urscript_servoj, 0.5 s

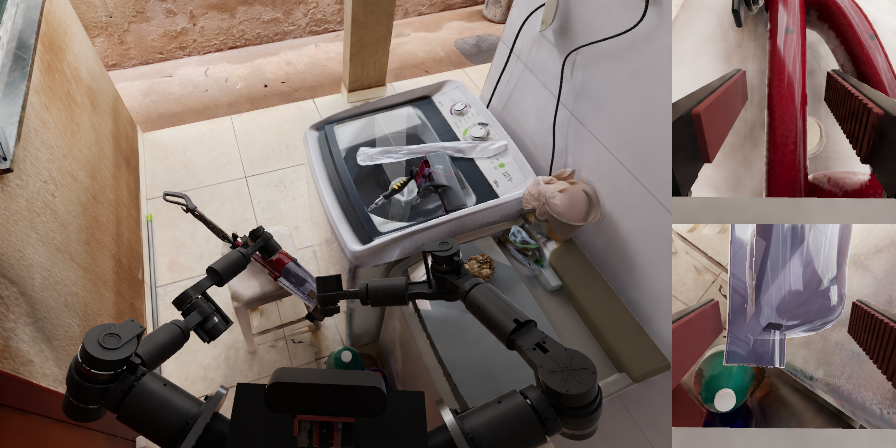R joints -18 98 8 -58 40 66 41, 441 69 -296, 47 14 -87, 77 -54 33, 84. L joints 32 96 -73 -22 0 65 -92, 666 371 -381, 31 27 -91, 76 -64 7, 55. Camera -136 -19 1014, 57 3 -82, 5 -100 0
servoj([-0.3141, 1.7135, 0.1355, -1.0157, 0.6901, 1.1596, 0.7162]) # right
rq_move(5) # right
servoj([0.5649, 1.6696, -1.2797, -0.3853, 0.0041, 1.1323, -1.6088]) # left
rq_move(90) # left

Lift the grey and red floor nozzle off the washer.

servoj([-0.2716, 1.6784, 0.1425, -1.1238, 0.7214, 1.2395, 0.7608]) # right
rq_move(0) # right
servoj([0.5616, 1.6714, -1.2803, -0.3756, 0.0049, 1.1320, -1.6172]) # left
rq_move(86) # left
